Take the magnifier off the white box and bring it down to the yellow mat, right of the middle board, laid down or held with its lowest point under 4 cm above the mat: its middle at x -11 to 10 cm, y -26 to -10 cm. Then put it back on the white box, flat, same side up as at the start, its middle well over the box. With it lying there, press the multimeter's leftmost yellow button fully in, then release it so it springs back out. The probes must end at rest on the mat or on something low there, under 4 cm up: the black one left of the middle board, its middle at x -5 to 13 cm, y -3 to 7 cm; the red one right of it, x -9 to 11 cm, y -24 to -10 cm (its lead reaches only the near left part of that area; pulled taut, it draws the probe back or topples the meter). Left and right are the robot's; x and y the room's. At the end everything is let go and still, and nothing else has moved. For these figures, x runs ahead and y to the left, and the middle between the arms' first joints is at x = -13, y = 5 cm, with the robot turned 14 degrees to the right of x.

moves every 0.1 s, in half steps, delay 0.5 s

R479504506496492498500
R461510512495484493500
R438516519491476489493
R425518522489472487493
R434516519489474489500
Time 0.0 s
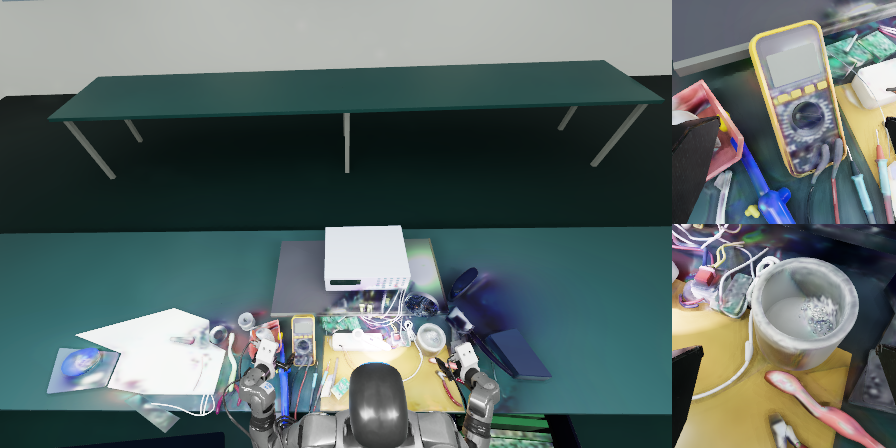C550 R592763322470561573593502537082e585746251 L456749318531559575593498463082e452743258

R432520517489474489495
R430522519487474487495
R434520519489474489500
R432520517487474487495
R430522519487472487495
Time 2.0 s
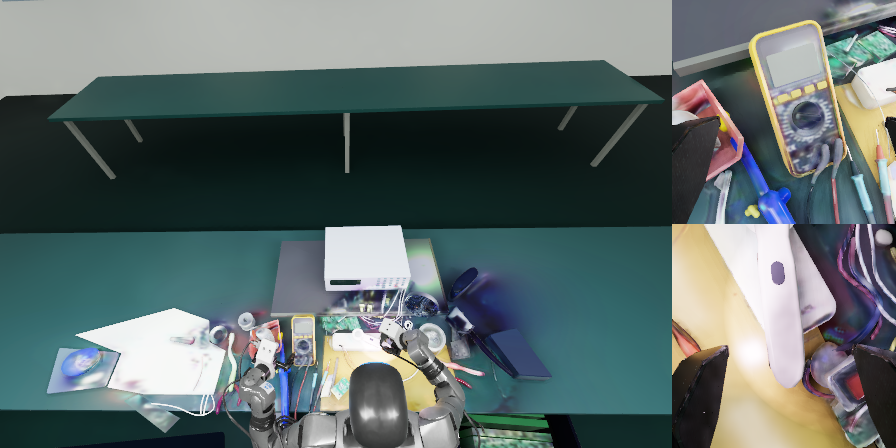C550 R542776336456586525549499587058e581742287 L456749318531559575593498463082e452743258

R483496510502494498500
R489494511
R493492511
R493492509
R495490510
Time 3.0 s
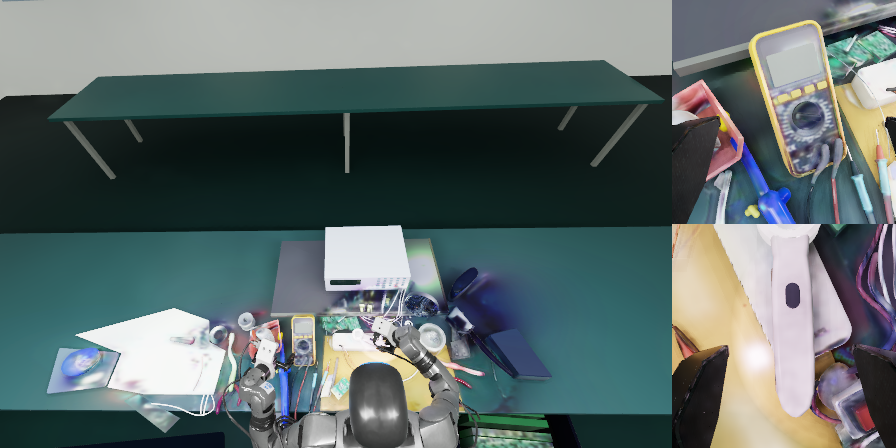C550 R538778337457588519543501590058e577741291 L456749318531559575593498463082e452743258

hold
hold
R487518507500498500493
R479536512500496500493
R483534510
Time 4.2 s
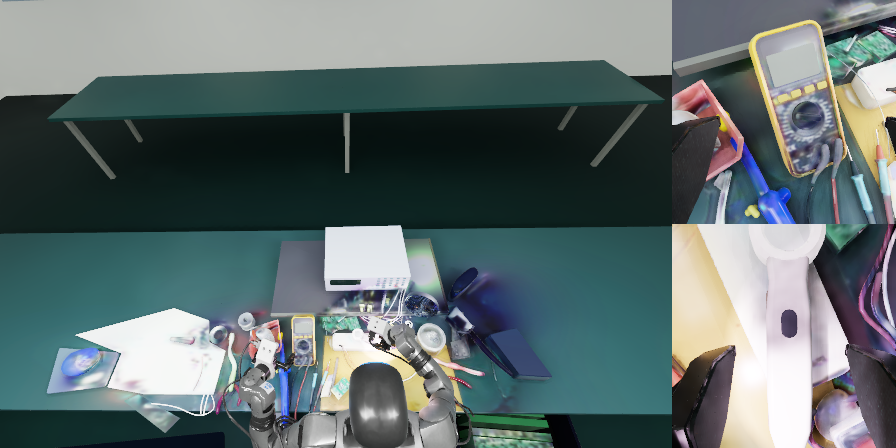C550 R533782340455587519540500592051e574742292 L456749318531559575593498463082e452743258

R496516500
R494518499
R494520499
R496518498
R498512498
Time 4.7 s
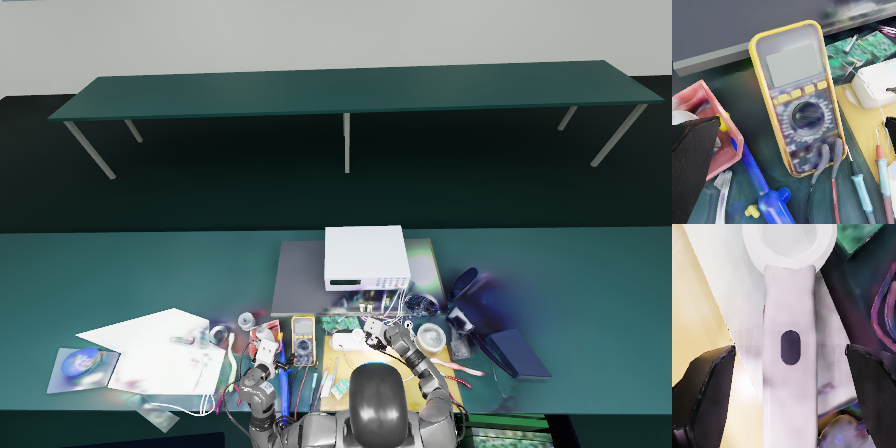C550 R531787341456588519539501592051e570743292 L456749318531559575593498463082e452743258

R498506496
R498506496
R498506496
R498504496
R498504496
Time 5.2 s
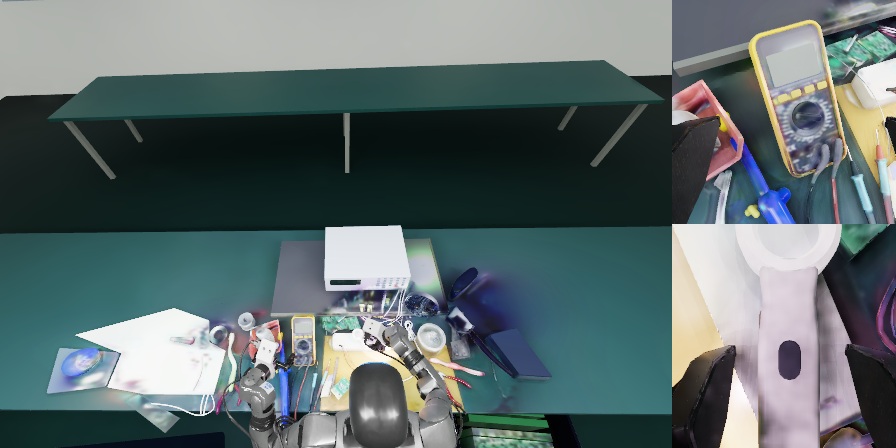C550 R530790342456588519539500592051e569743292 L456749318531559575593498463082e452743258

hold
hold
R500502498500498500461
R500502498500498500461
R500502498500498500474
R502502498498500500487
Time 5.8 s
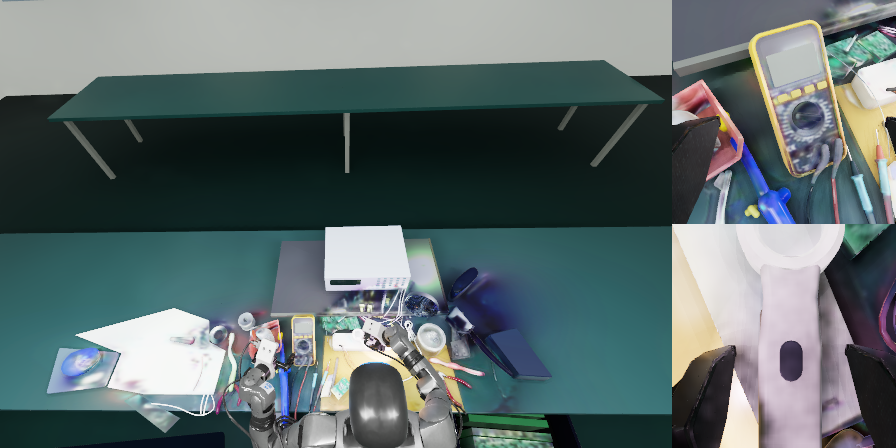C550 R530790342456588519539500592051e569744292 L456749318531559575593498463082e452743258

R502502498498500500487
R502500498498500500487
R504480496
R509460495
R528460479
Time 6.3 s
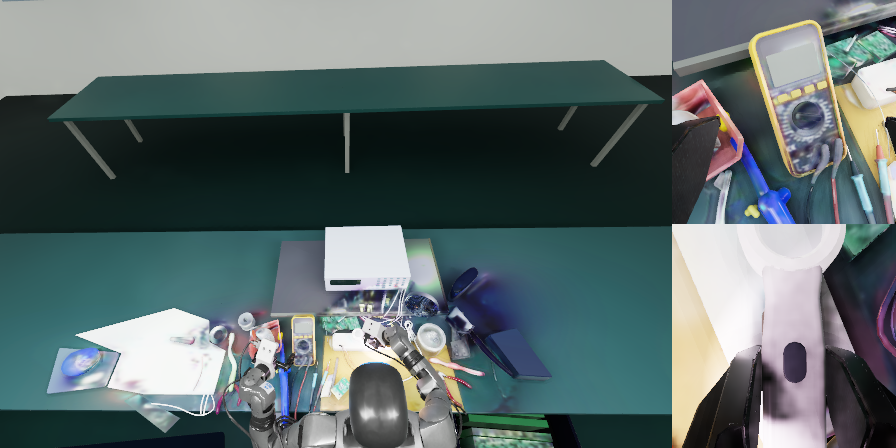C550 R530790342456588520538499592026e569744292 L456749318531559575593498463082e452743258

R542470464
R546480461
R544480463506500505490
R548482461506500505490
R552484461506500503490
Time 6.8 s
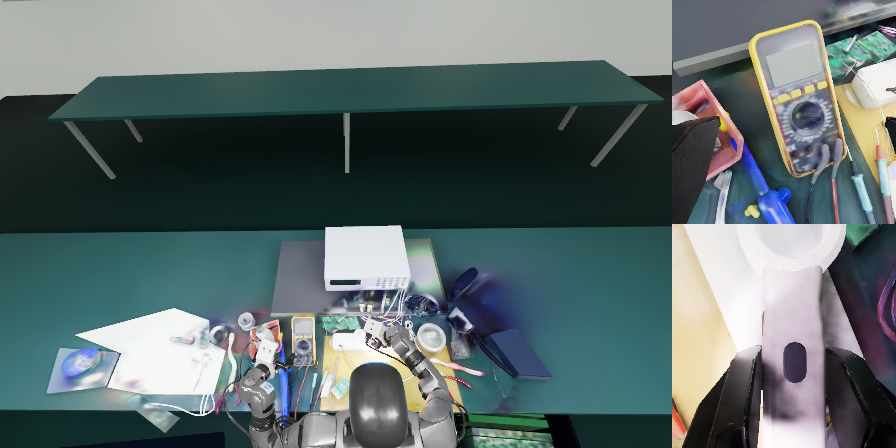C550 R532788340457589518539500592026e571743291 L456749318531559575593498463082e452743258

R552488463508498503490
R548492465508498505490
R546496469508498505490
R534502480508498503490
R525510489508498503490
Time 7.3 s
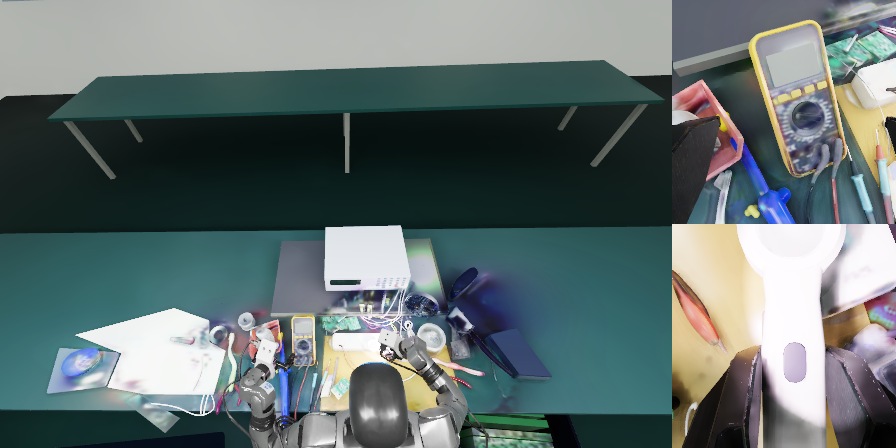C550 R545787329458589517540502592026e582744281 L456749318531559575593498463082e452743258

R521514494508500503490
R519512496
R516510500
R514508500
R514510500
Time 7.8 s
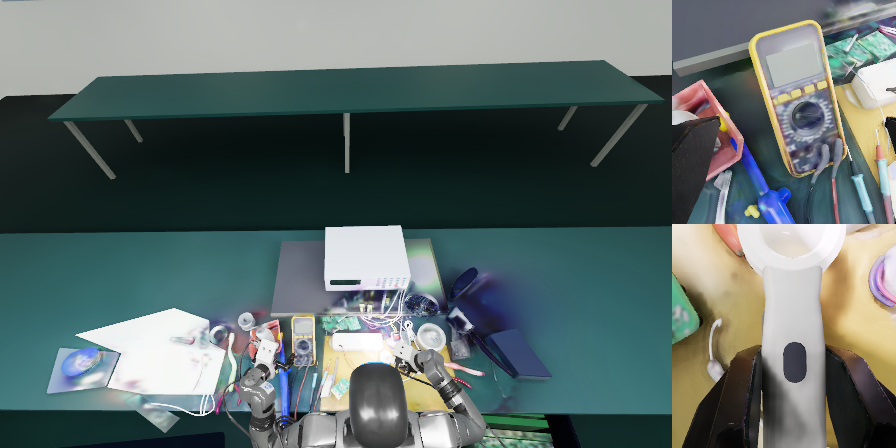C550 R555789320456588516539502592026e590742270 L456749318531559575593498463082e452743258

R512508499
R512508501
R512508499
R510506501
R508502503
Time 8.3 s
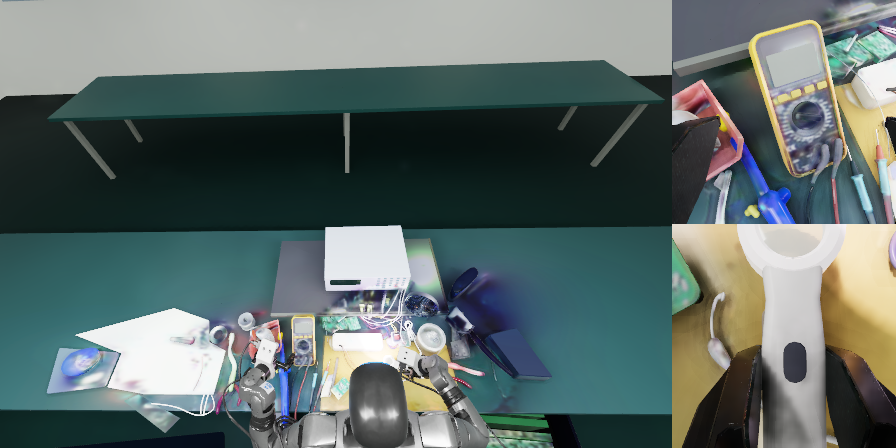C550 R558792317455588517538501592026e590743265 L456749318531559575593498463082e452743258

R506498505
R506498505
R506498505
R506496505
R504496504
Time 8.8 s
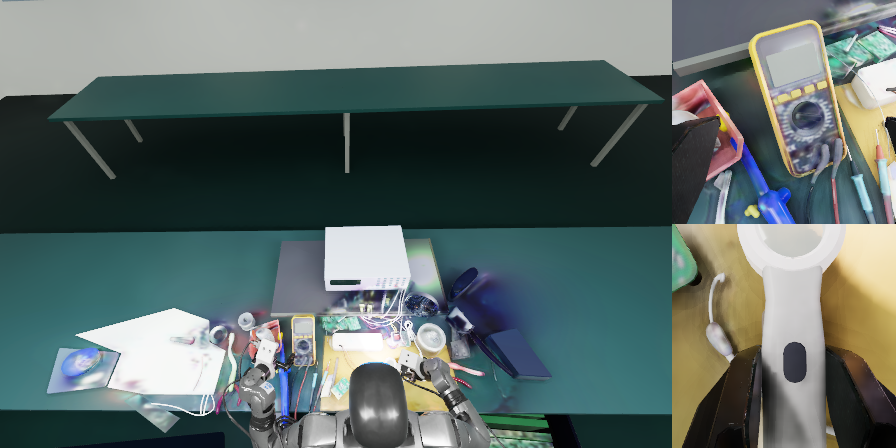C550 R559795316455588517538501592026e591743264 L456749318531559575593498463082e452743258

hold
hold
hold
hold
hold
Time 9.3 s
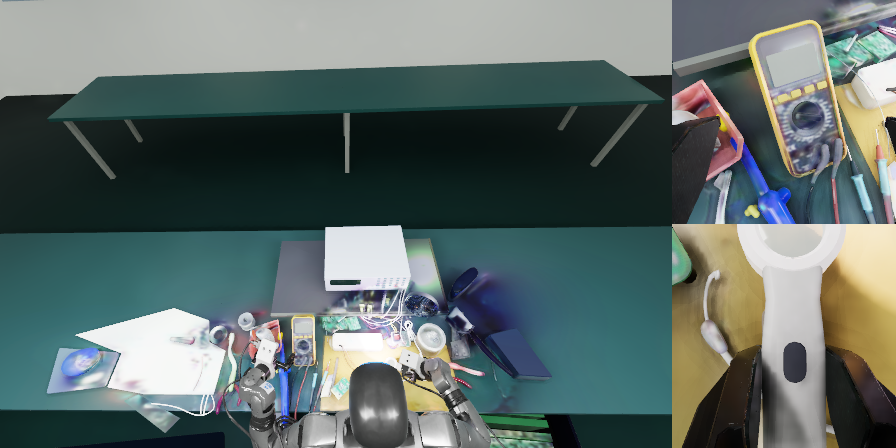C550 R560795316455588519539500592026e591742264 L456749318531559575593498463082e452743258

hold
R489484509
R478466516
R465450526
R457446528
R446464534
R438484538
R438498538494500497490
R443506540494502495490
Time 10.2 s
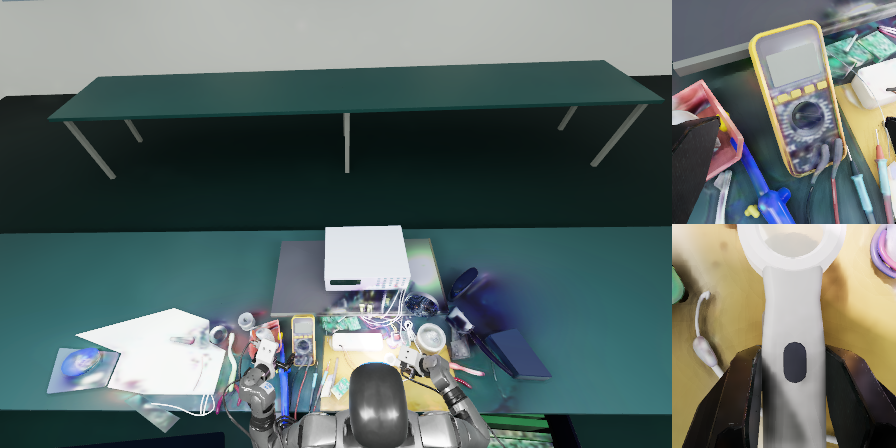C550 R558790320456587521539498592026e590742266 L456749318531559575593498463082e452743258

R443508544494502495490
R441508546
R449510545
R456514537
R464512532
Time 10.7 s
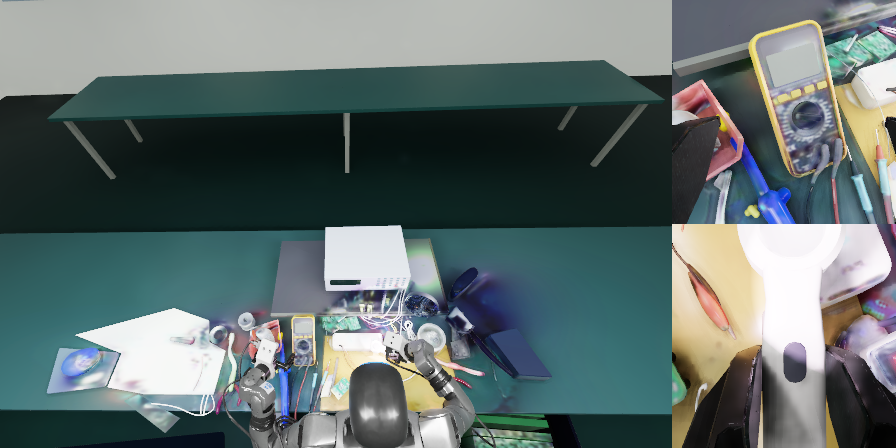C550 R545783329454586520538499592026e584743279 L456749318531559575593498463082e452743258

R469508529
R480514520
R489520511
R495520506
R493516505
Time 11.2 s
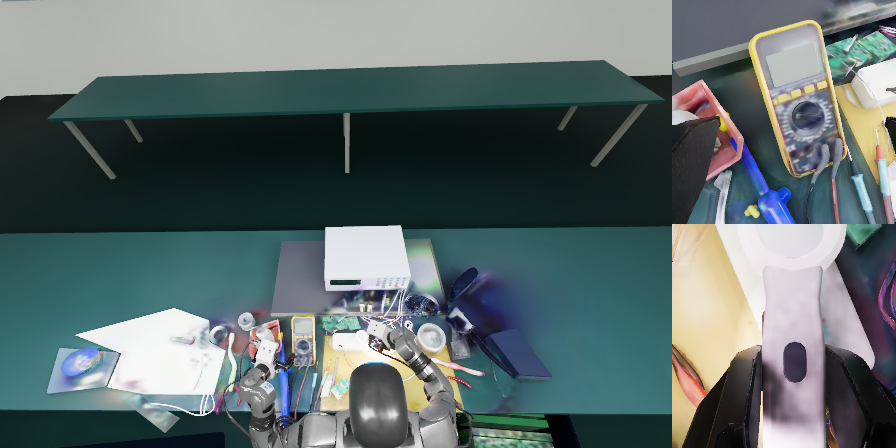C550 R532784338455587518539501592026e573743290 L456749318531559575593498463082e452743258

R494512503
R494512503
R496512504
R494514501
R494508501
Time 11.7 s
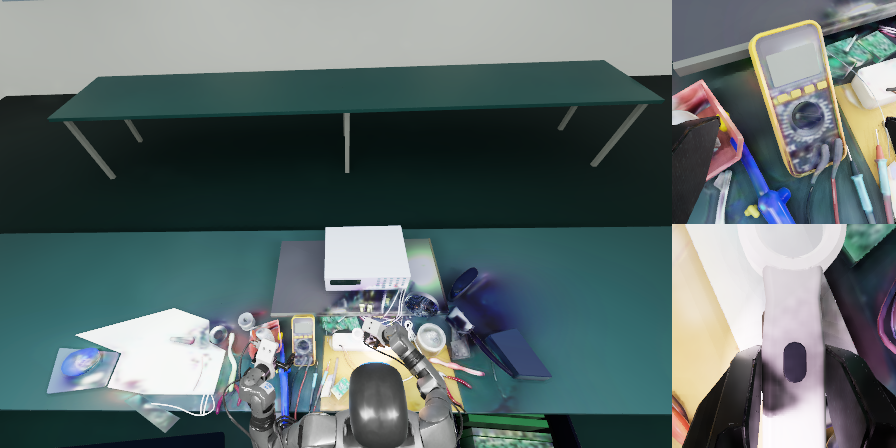C550 R530787341456588518540501592026e569743293 L456749318531559575593498463082e452743258

R494502501
R496502502
R496502502
R496502502
R496502500
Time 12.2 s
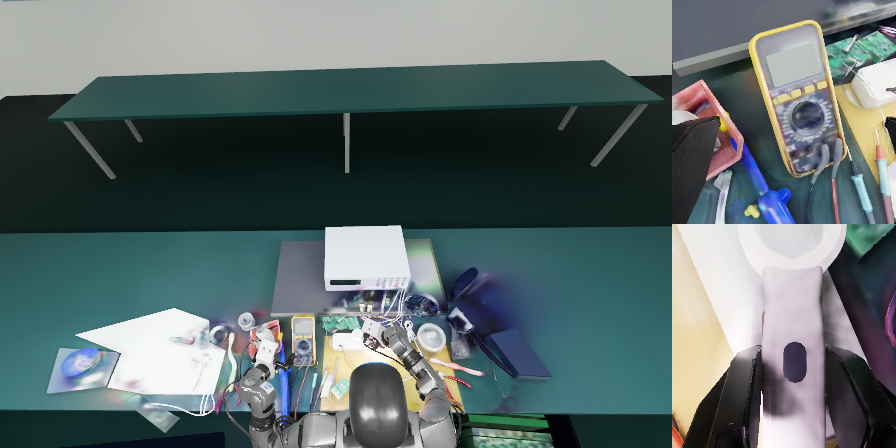C550 R530790341456588518540501592026e568744292 L456749318531559575593498463082e452743258

hold
hold
hold
hold
hold
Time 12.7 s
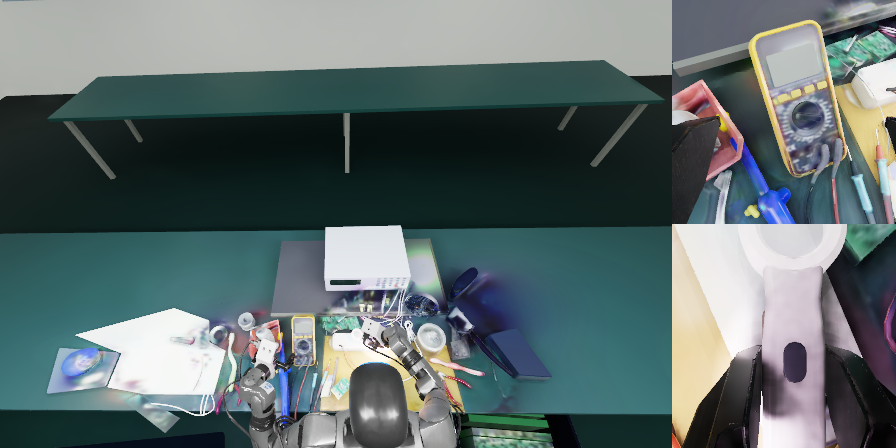C550 R529790341455588519539500592026e568744292 L456749318531559575593498463082e452743258

hold
R500500500500500500525 L500500500500500500460
R500500500500500500525 L500500500500500500460
R502500500500500500518 L500500500500500500460
R506500503 L500500500500500500460
R506500503 L500500500500500500463
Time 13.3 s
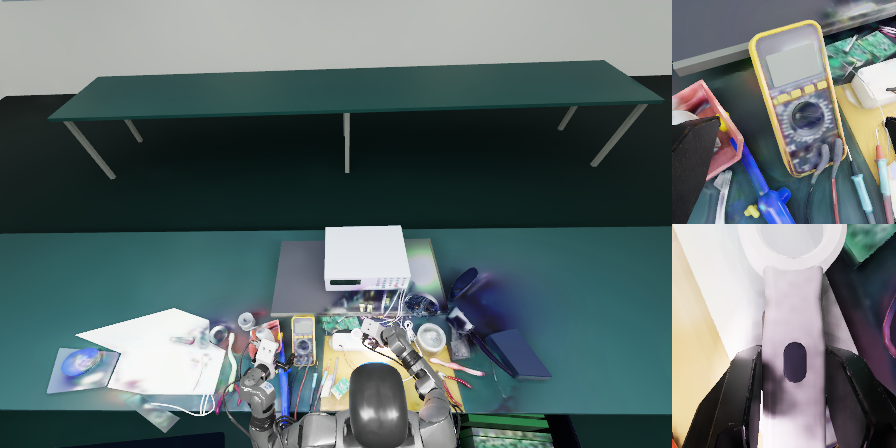C550 R529790342456588519539499592026e568744292 L456749318531559575593498463082e452743258

R504500502 L500500500500500500479
hold
hold
hold
hold
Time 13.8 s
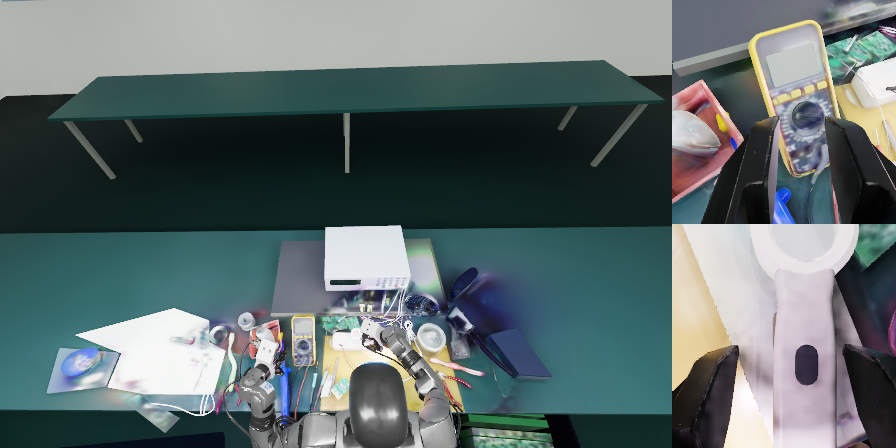C550 R528790341455588518538500593049e568744292 L456749318531559575593498463013e452743258

R502484500
R502468500
R504454496
R498448496504496504500
R500452496
R498458498
R496470498
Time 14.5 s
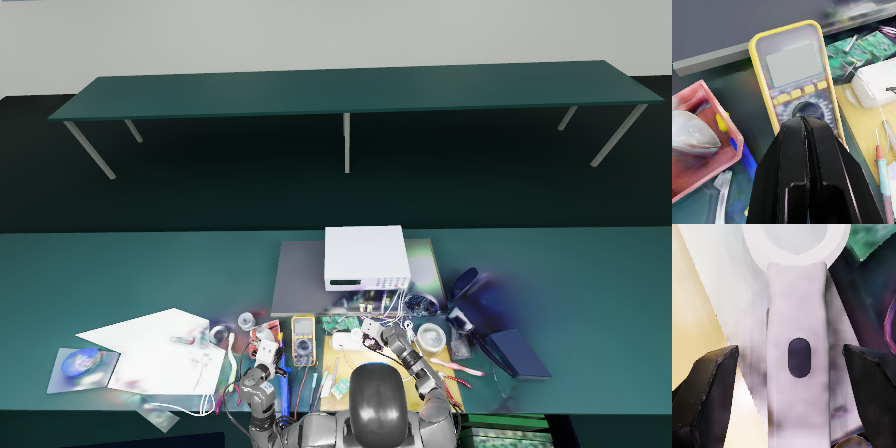C550 R530790341457588519540500592049e568744292 L456749318531559575593498463000e452743258

R496472500 Le495492491
R496476500 Le495492491
R496476500
R496476498 L498496502
R496476498
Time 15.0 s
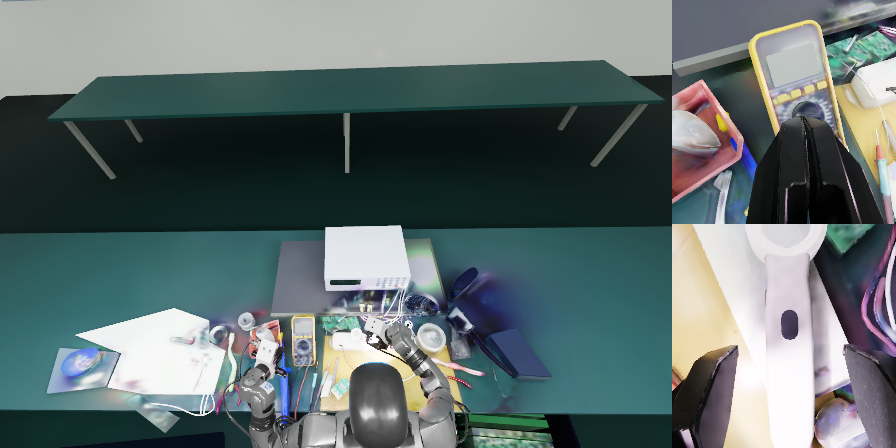C550 R533783340458588519540499592049e572742293 L456749318531559575593498463000e452743258

R498478500
R494482499
R494486501
R490488501
R492488503
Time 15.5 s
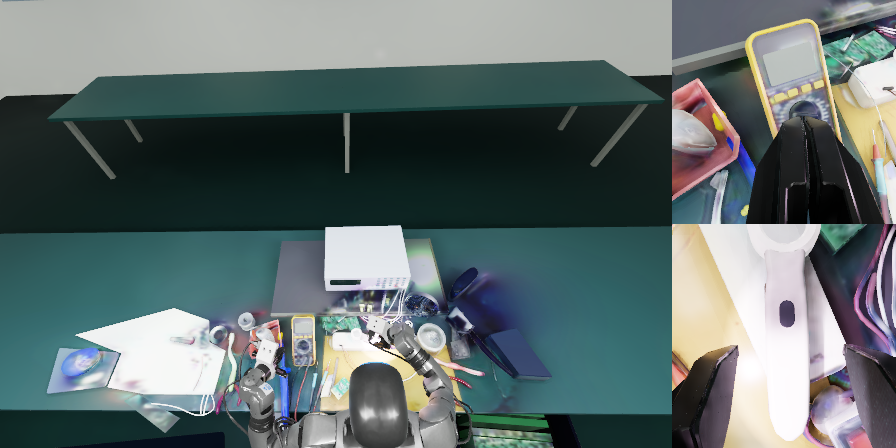C550 R534780340458589519540499592049e574741293 L457749318532559574593497462000e452743257

R490488503
R490490503
R492492501
R494494499
R496496500
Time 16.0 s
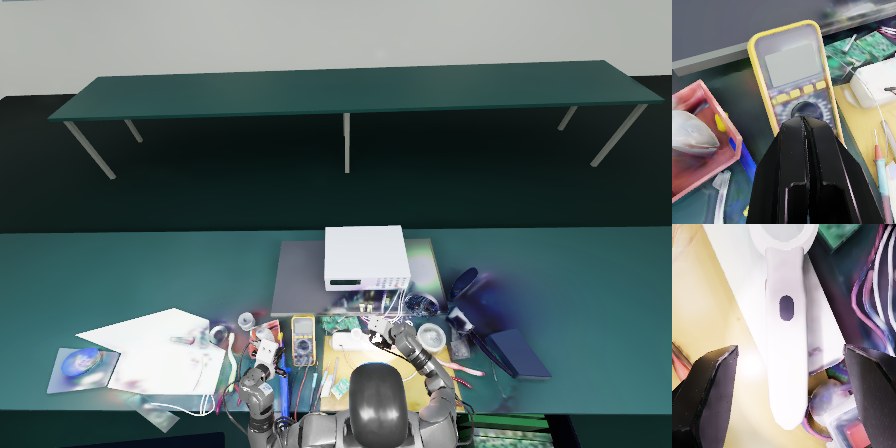C550 R535778339458588519540499592049e575741293 L456749318532559575593497462000e452743257

hold
hold
hold
L502500502e500500500
L504502504e500498502
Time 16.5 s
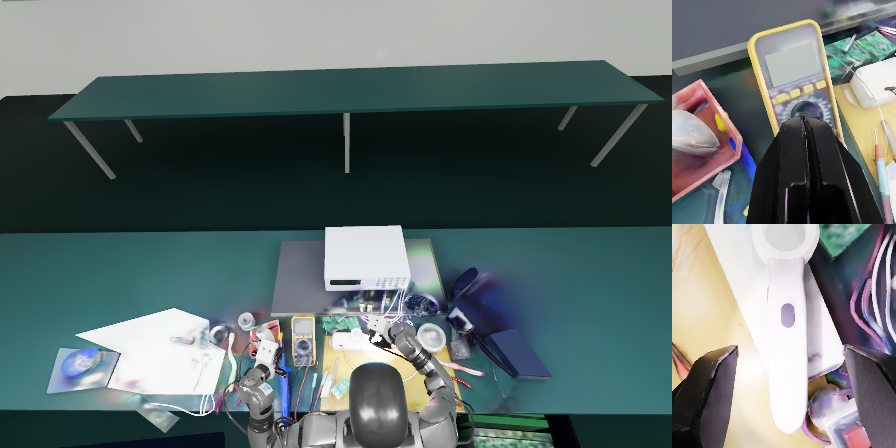C550 R534777340456588520539499592049e574740293 L456749318532559574593497462000e452743257

L507504509500504502500e498498504
L511508513500506504500e497496506
L514508520500508504500e495494508
L518508524500508504500e493492511
L521510528500508504500e493490513
L525512531502508504500e493490513
L529514531502508502500e493490513
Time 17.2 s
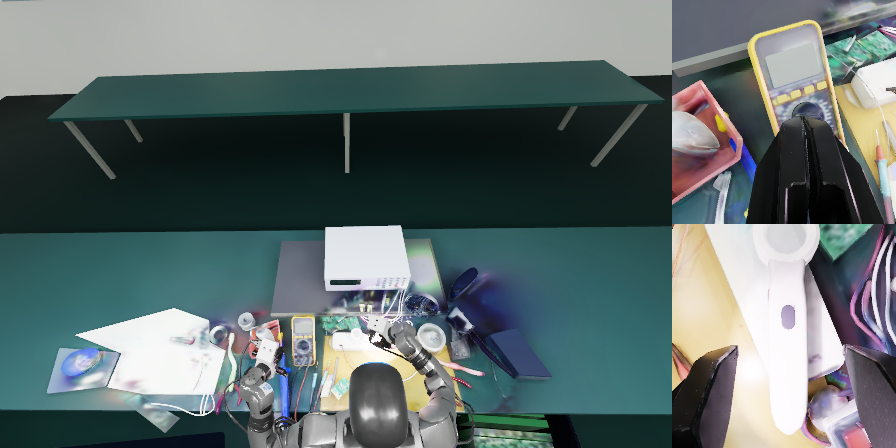C550 R534777340456588520539499592049e574740293 L457750318532559574593498462000e452742257

L531512531502508502500e493488513
L533512532e490486515
L533514532e490486517
L533516532500500498500e492486517
L531516529498498498500e492484517
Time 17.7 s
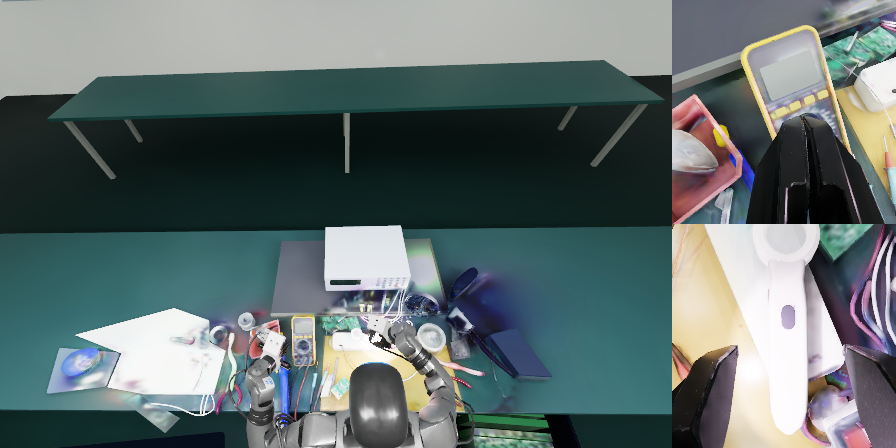C550 R534777340456588520539499592049e574740293 L460752324532561573591502458000e450740259

L527516525496494496500e492482517
L524518521494490495500e492482515
L518520518494486495500e493484513
L514522516492484495500e495484513
L507524511490480495500e495484512
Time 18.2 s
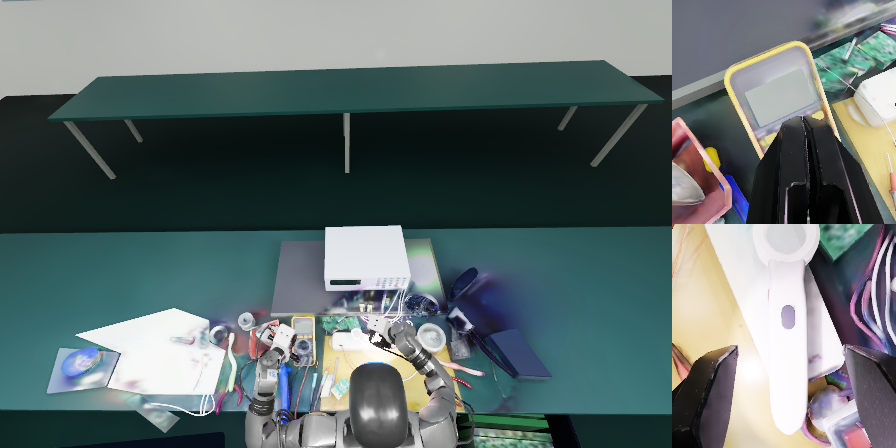C550 R534777340456588520539499592049e574740293 L465755330532562572590504456000e448737262

L501524506488478495500e495484512
L496524502486476497500e495484512
L490524499486474499500e495484512
L486524497484474500500e495484510
L483522492484474500500e497486510
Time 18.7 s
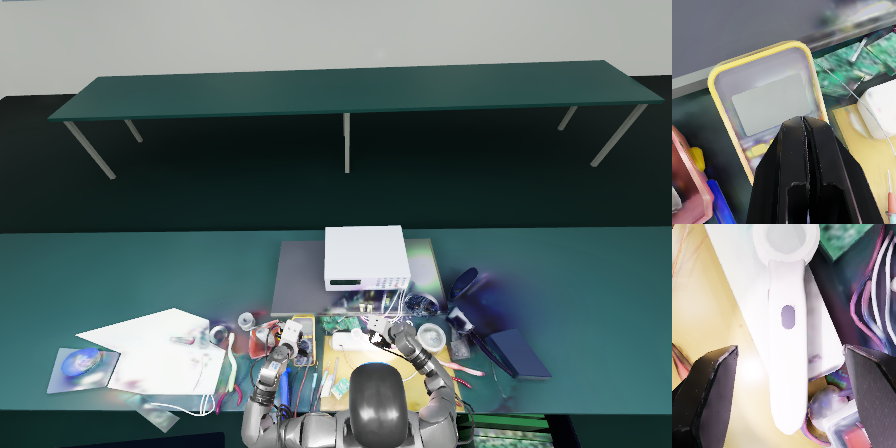C550 R534777340456588520539499592049e574740293 L469761334526565571593502464000e446733265

L481520490486476500500e497488508
L481518488486478502500e497490506
L483514490488480503500e497490506
L485512490490482503500e499492506
L488506495494486501500e500494504
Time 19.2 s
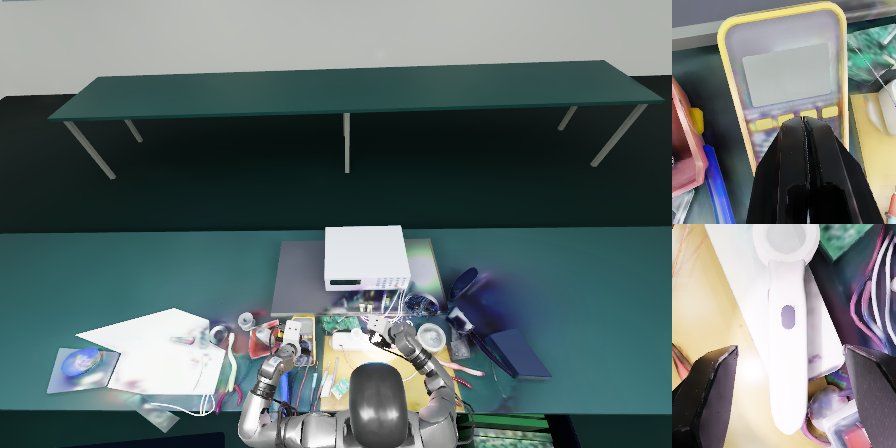C550 R534777340456588520539499592049e574740293 L466767333512574566598500482000e445729266

L494500499498492500500e500498504
L498496504e500498502
L499492506
L499492506
L501492506
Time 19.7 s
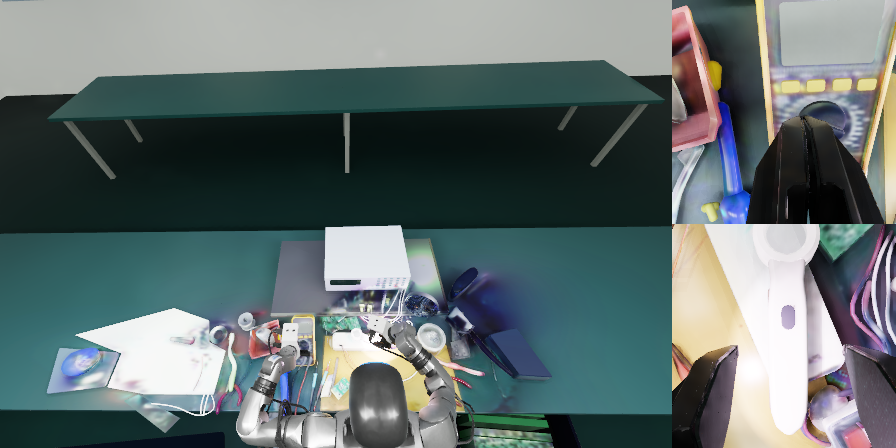C550 R534777340456588520539499592049e574740293 L463771330500581559600502497000e444727267

L501494506
L501494506
L500494504
L500496504
hold
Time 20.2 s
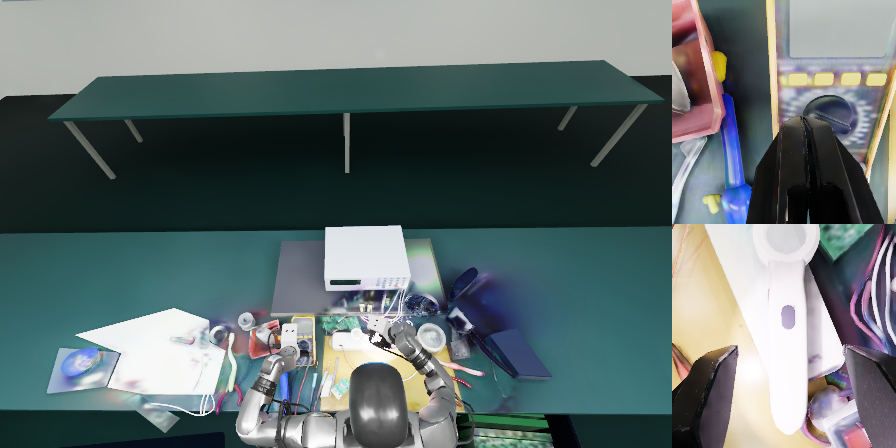C550 R534777340456588520539499592049e574740293 L462772329499582557600502500000e444727268

hold
hold
hold
L499510506490500501500
L500520514482500500500
L500534514474500499500
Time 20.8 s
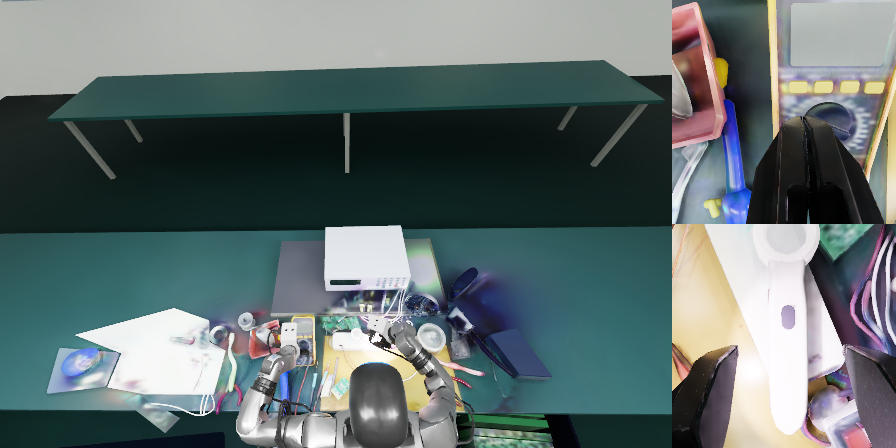C550 R534777340456588520539499592049e574740293 L462771330499581559600502500000e445727268

L498546504470500501500
L496544502474500501500
L494534499481500504500e519524528
L494528497488500503500e516526516
L494518501494502503500
L489510505
L497510506
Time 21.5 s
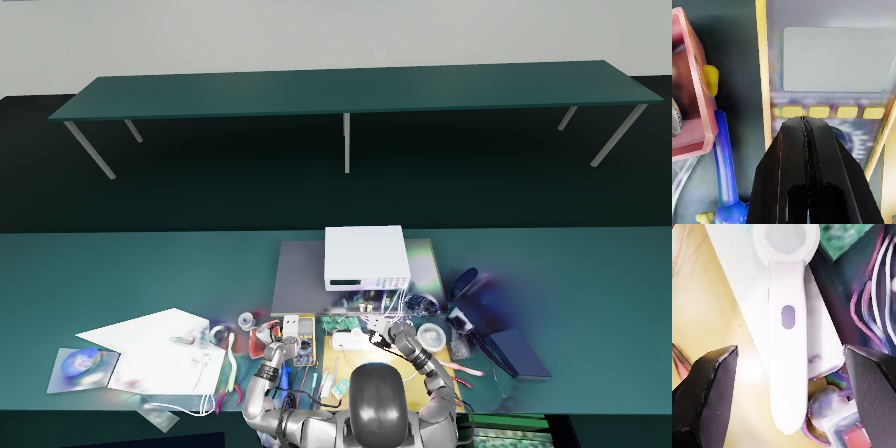C550 R534777340456588520539499592049e574740293 L463773335500586551600500500000e447728276

L502514504
L502514504
L502510504
L502506502
L502508500e506512501
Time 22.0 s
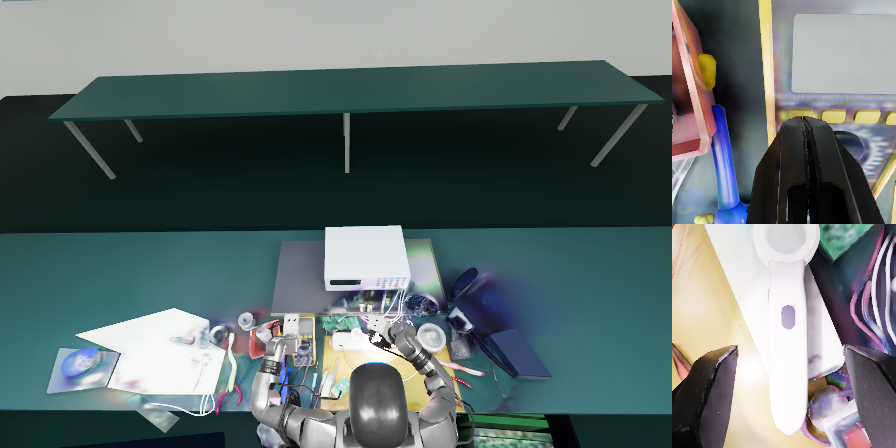C550 R534777340456588520539499592049e574740293 L462778335499589545600501501000e450732280

L502508500e506512501
L502508498
L503510492
L503510494
L503510494
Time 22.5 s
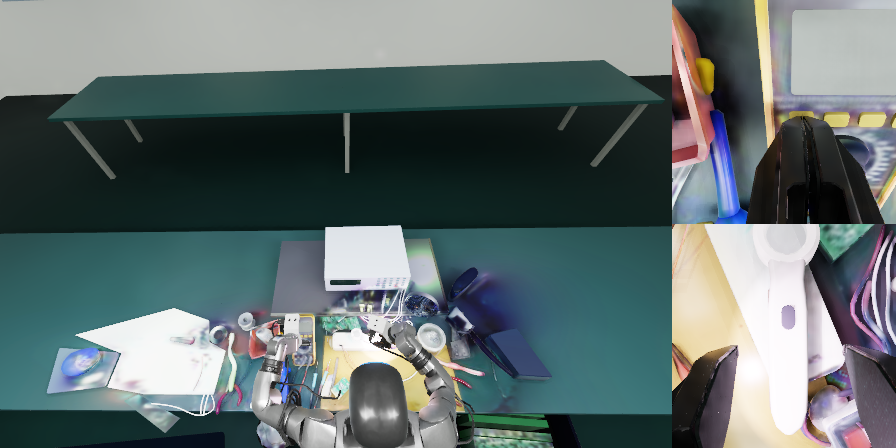C550 R534777340456588520539499592049e574740293 L462779336499589545600502500000e450732281

L503510494
L503510494
L503510494
L503510494
L503510494
L503510494
R490500495500492496500 L501494486
R483500488503482494500 L502478478
R470502479507470493500 L500458460508502499500
R463502472509462491500 L499440452520504500500
R472500481507472493500 L502446466522504500500
R470500479507468491500 L510442485526504497500e491502453
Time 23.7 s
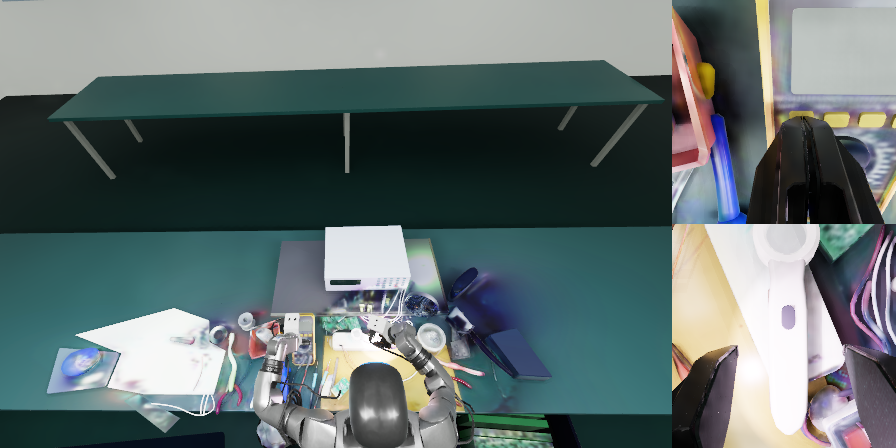C550 R534777340456588520539499592049e574740293 L462779337499589546600501500000e450733280

R465502474509464489500 L504448480526502499500e497510451
R455502467511456487500 L498464482518500500500
R453504465511454489500 L501474494512502501500
R455504465511454489500 L504488504
R455506467511454487500 L504498498
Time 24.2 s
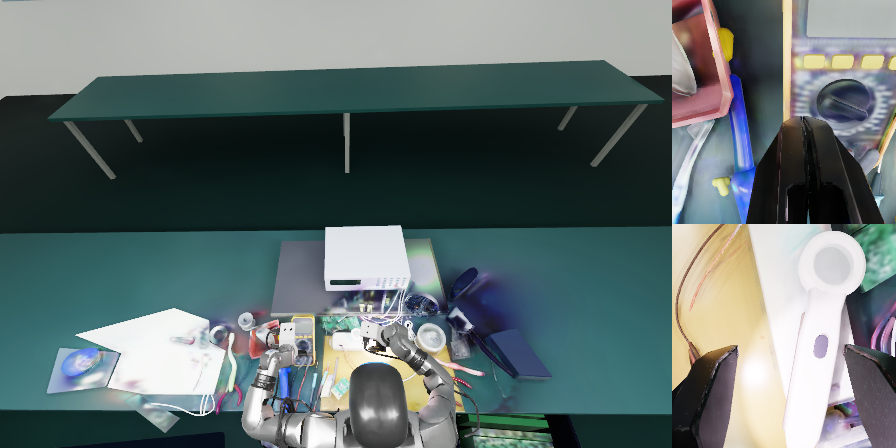C550 R527777336456589514519494598049e573739295 L460773327498587550600502501000e446731270

R455506467511454487500 L502502496
R455510467511454487500 L502502496
R459514467511456487495 L502502496
R457516467511456487495 L502502496
R457516467511456487493
